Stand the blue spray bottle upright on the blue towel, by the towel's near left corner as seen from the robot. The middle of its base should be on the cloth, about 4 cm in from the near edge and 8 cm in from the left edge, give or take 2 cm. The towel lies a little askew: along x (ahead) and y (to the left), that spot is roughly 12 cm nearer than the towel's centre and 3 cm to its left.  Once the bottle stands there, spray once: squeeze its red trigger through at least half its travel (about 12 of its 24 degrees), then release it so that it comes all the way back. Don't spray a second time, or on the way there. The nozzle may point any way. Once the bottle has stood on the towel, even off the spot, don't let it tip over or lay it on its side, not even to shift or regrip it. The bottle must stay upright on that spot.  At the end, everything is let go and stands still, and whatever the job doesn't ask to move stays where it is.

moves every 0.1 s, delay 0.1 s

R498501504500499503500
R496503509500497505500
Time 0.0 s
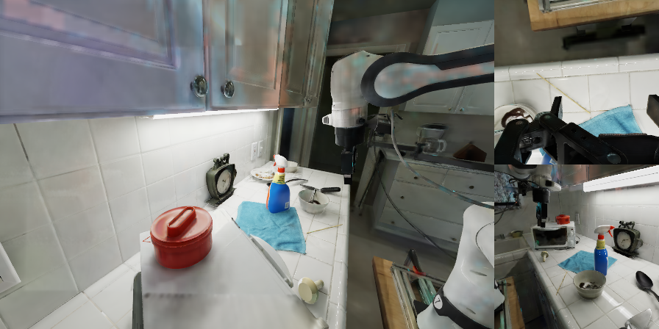C519 R586559382523597498447511416088e667488314

R491506520501494511500
R488509528501491517500
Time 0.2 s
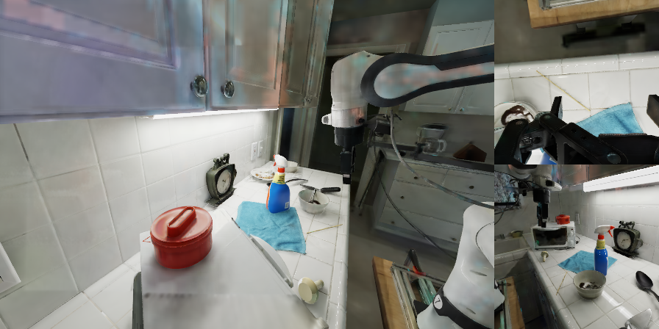C519 R584560385520598499448509415088e667488314

R486511535502488522500
R486511536502487524500
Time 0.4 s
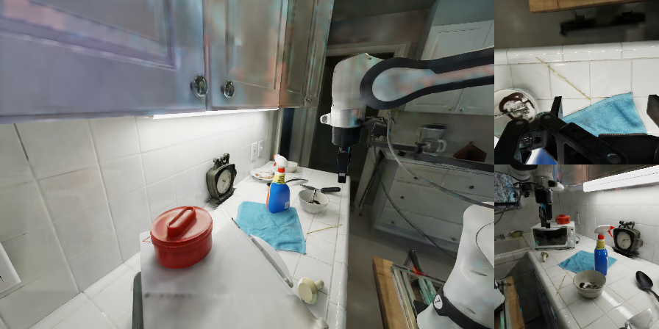C519 R581562392508600502453505412088e669488315

R485511535502486526500
R484510534501485526500
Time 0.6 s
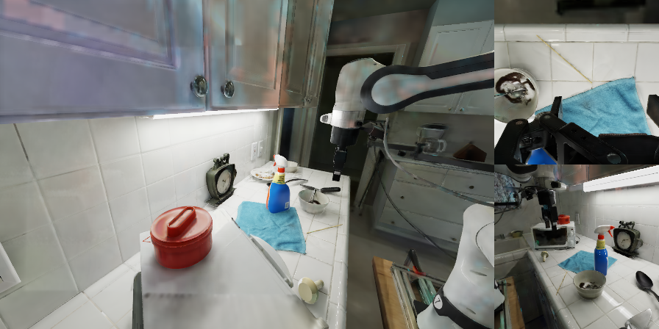C519 R580563397498600503457502410088e671489315

R483510533502485526500
R482510534502485526500
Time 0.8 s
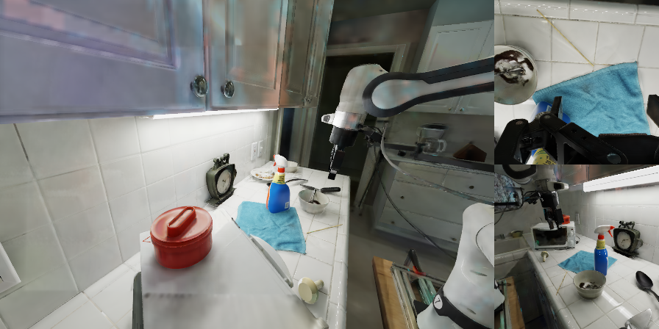C519 R577565405482598503465497406088e673489317

R481510534502485526500
R481510535502485526500
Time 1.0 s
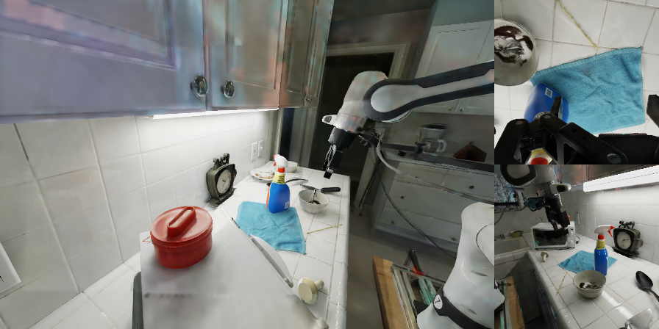C519 R574567410469595503472494404088e675490320

R480510537502485526500
R479510539503485526500
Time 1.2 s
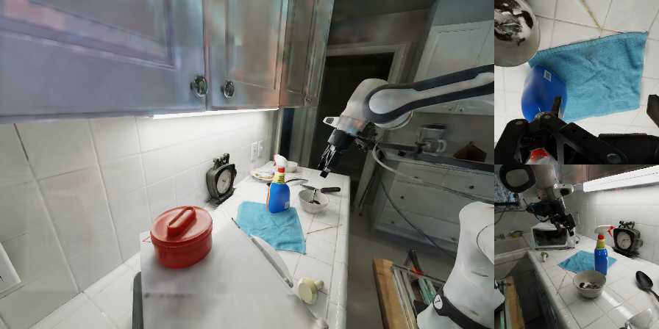C519 R572568414460592501478492403088e676490323

R479511540503485525500
R479511541504486525500
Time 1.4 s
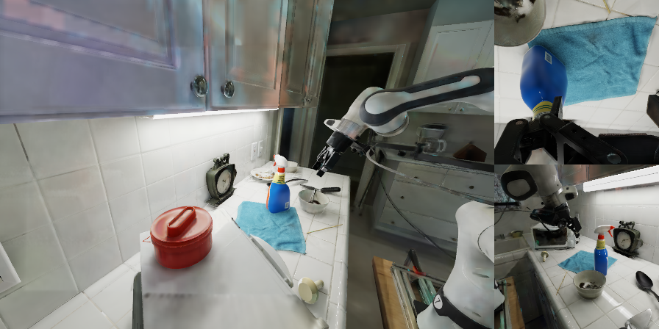C519 R569571421445583498488490401088e677491330

R479510543504486524500
R479507545505486524500
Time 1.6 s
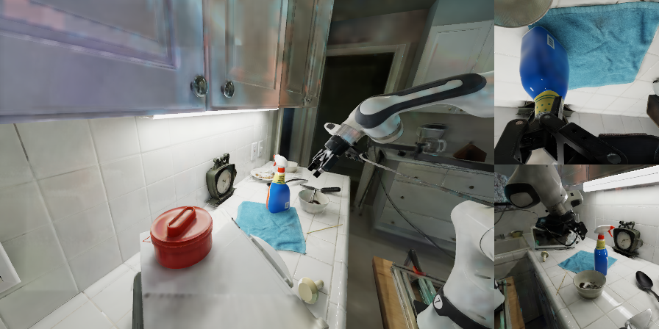C519 R566573426435576494497490401088e677491337

R479505546505487523500
R480503544505488521500
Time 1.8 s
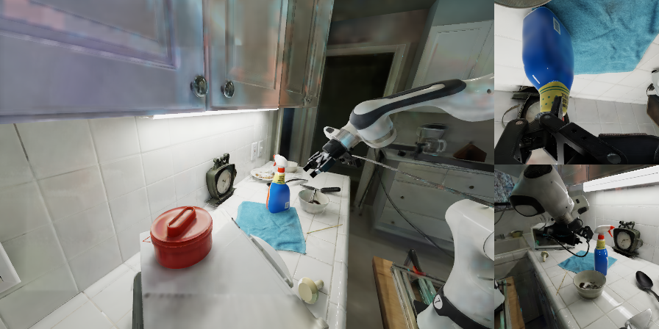C519 R564575432427568491504491400088e677493345

R484500537505490517500
R486498531504491515500
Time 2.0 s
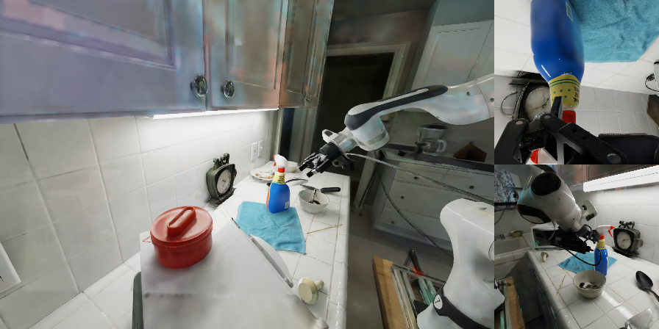C519 R562576436423563490508493401088e676494351

R488496525503492514500
R489494520502493513500
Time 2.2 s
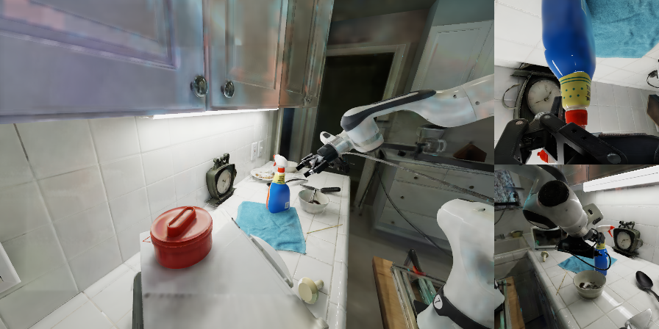C519 R561577440420559488511495401088e676496356

R491493517501493512500
R493493514501494511500
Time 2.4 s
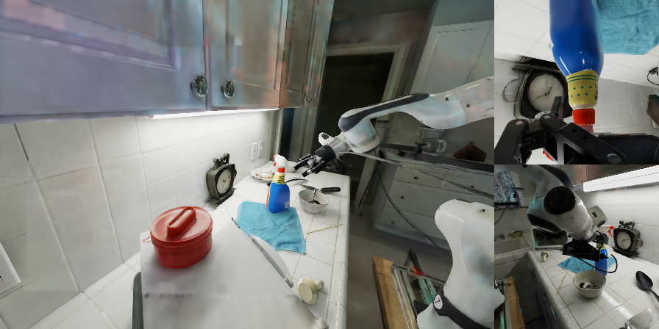C519 R559578443418555486514497401088e677498361

R494492511501495510500
R495493511501495509500
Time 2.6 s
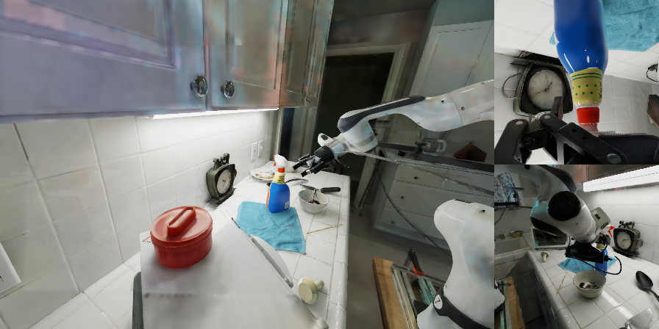C519 R559578444416553485516497401088e678500363

R495494510501495509500
R495495511501495509500
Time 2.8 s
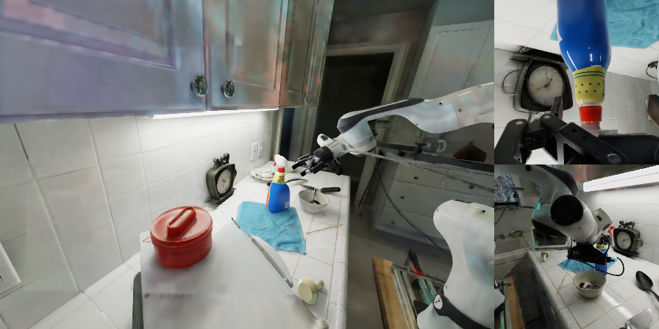C519 R558578445415550484517498402088e679502365

R496495510501496508500
R497494508501496506500
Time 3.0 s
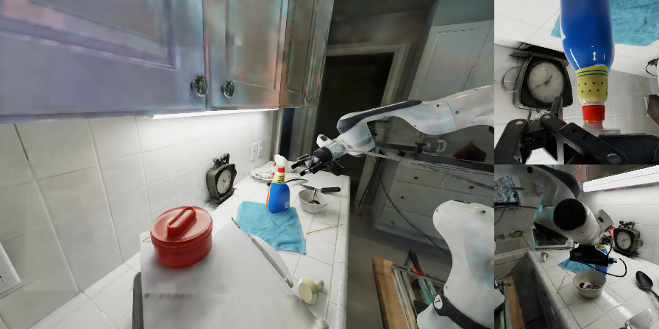C519 R558578446414548483518499402088e680503367

R498494506501497504500
R499494504501497503500
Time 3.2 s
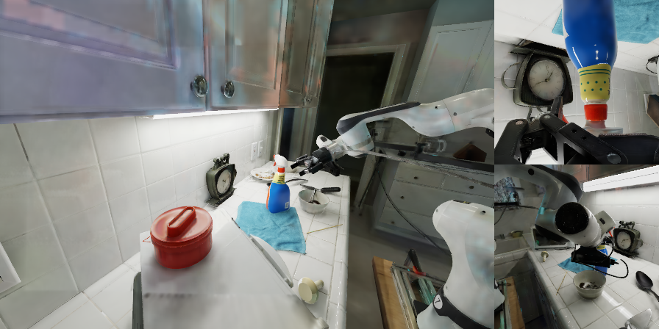C519 R557578446413547483519499402088e680504368

R500495503501497502500
R500496503501498502500
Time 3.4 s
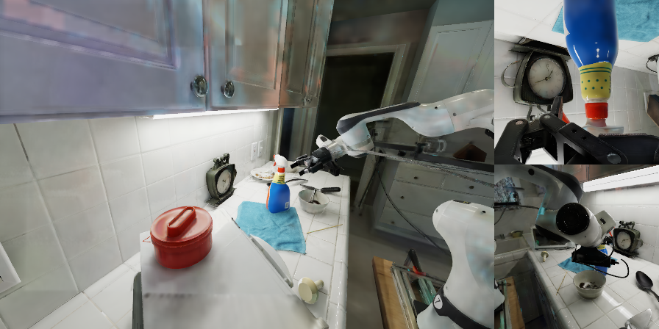C519 R557577446413547483519499402088e681504368

R500496504501498502500
R501497503
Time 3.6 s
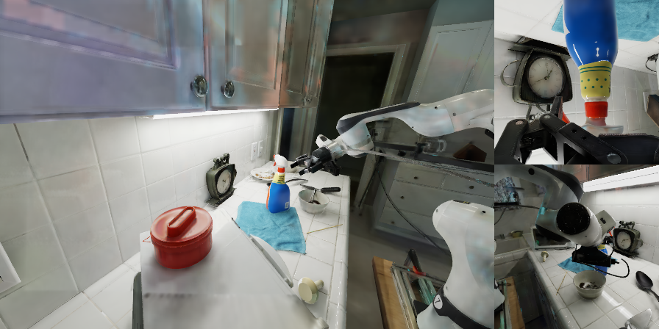C519 R557577447413546482519499402088e681505368

R500498502
hold
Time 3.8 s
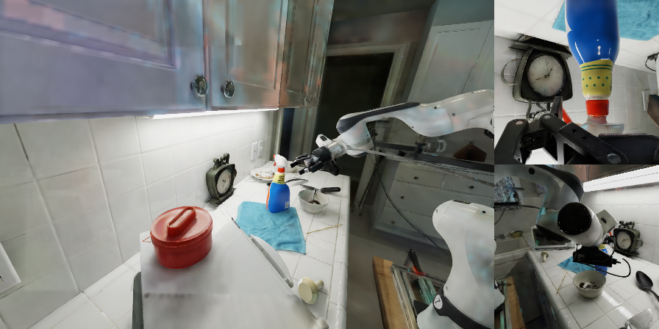C519 R557576447413545482520500402088e681505369

hold
hold
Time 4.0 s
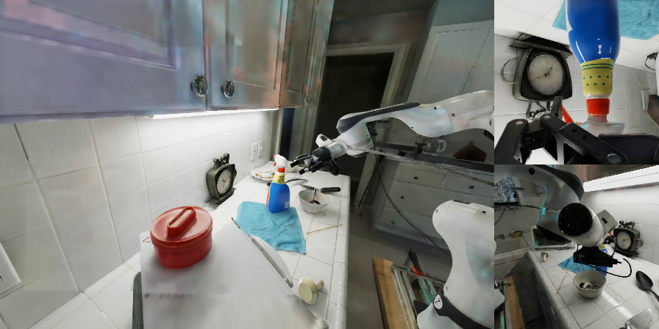C519 R557576447413545482520500402088e681505369

hold
hold
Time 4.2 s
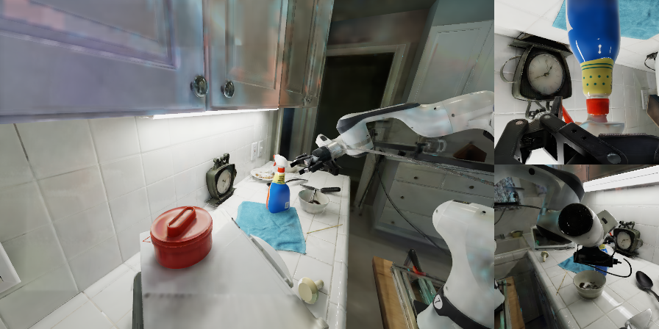C519 R557577447413545481521500402088e681506369

hold
R489509497
R477518494500499500500
R473522494
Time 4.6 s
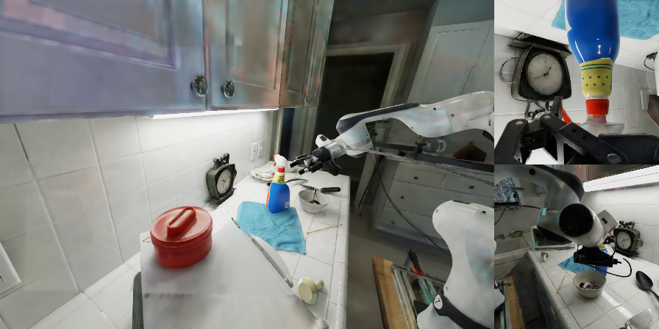C519 R555578446413545480522500402088e680506371

R465523494500500500493
R463521494501501500493
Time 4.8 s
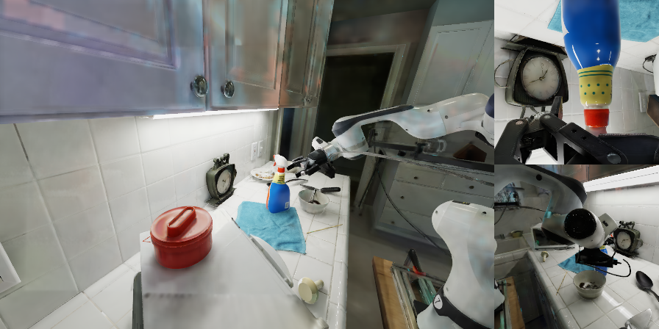C519 R550582445413545479523499403086e678507374

R473514498
R477509499501502501490
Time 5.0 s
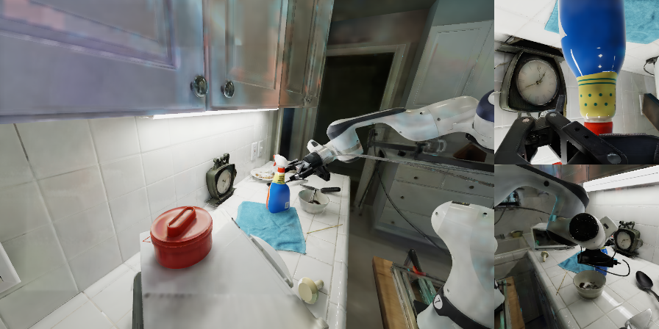C519 R544585443414546479524499403079e676509377

R480505501501502501490
R485501503501503501482
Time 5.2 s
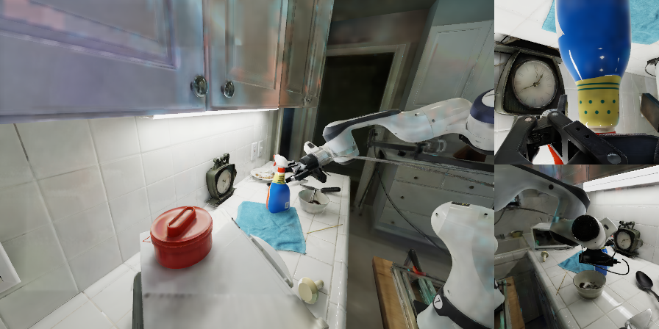C519 R541586442414546479524499403069e675510379

R487499503500503501490
R492499504500503500460
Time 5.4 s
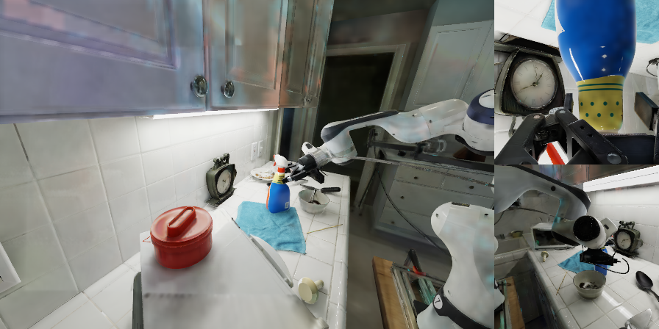C519 R539586442414545479524500403058e674510379

R496499505500503500460
R498499506500503500460
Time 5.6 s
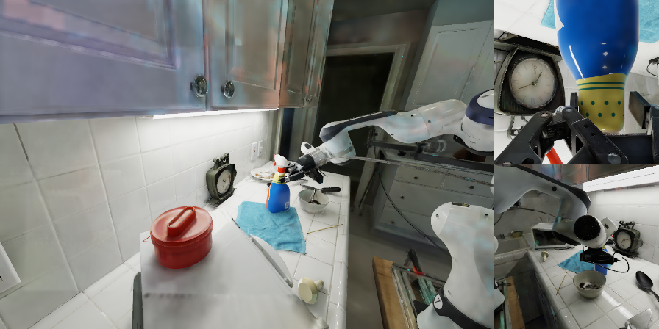C519 R539585442413545479524500403048e674510379

R499500504499503500460
R499500504499503500460
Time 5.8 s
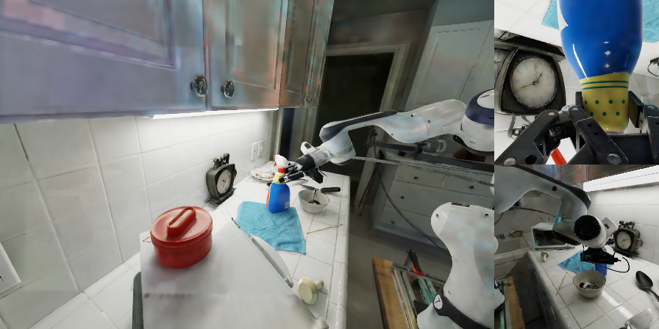C519 R539585442413545479524500403047e674510380

R498500504499503500460
R498500504
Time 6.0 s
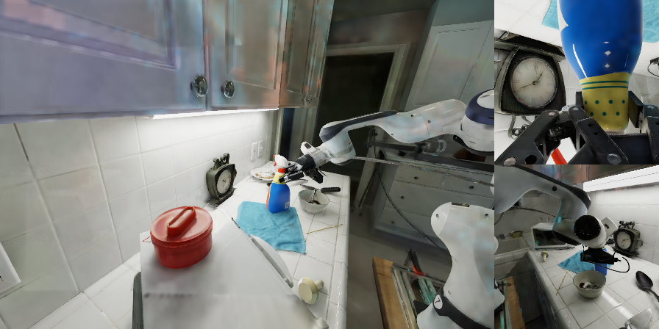C519 R539585442413545479524500403047e674510380

R499500504
R499500503
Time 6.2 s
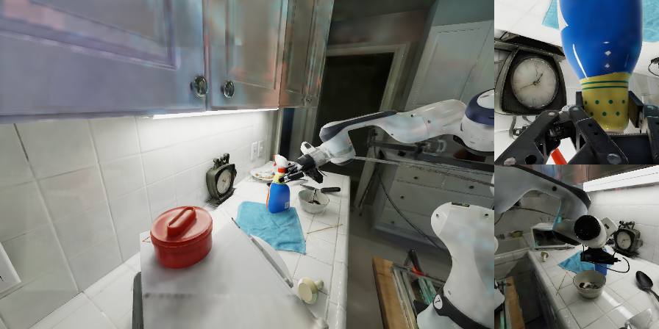C519 R539585442413545480522499403047e674510380

R499500503
R500493502
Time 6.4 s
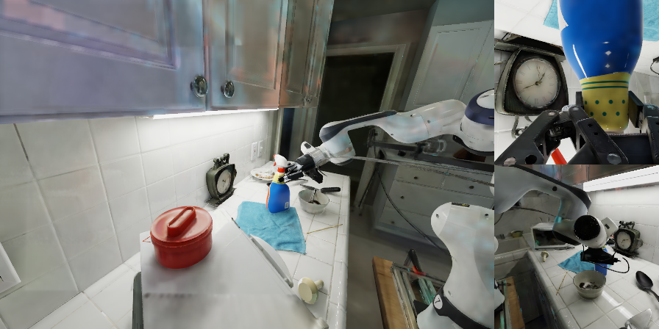C519 R539585443413545480521499402047e674510380

R500486501
R500476500
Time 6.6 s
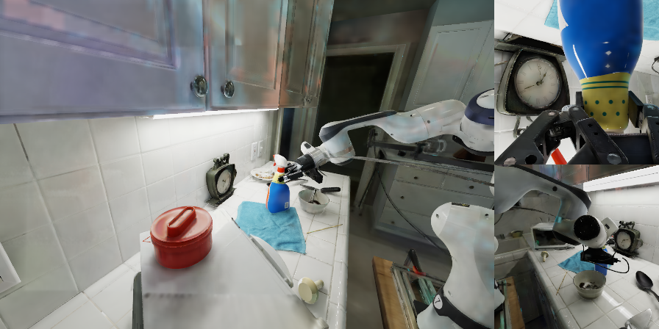C519 R539585443413545481521499402047e674510380

R500465500
R501467500
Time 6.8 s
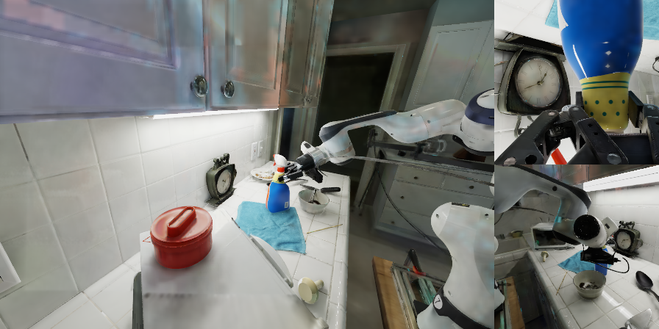C519 R538584443413545481520499402047e674510379

R501471498
R502478496
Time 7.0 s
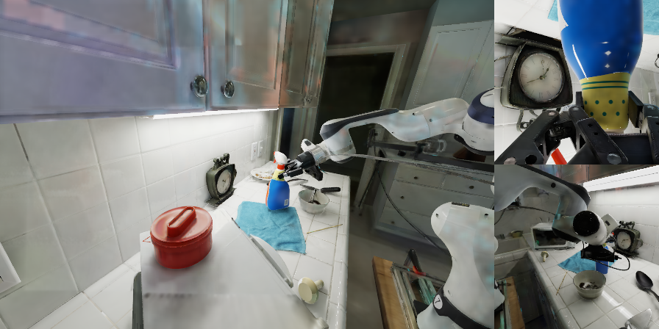C519 R538581444412545483520500402047e674509378

R501483495
R501484495
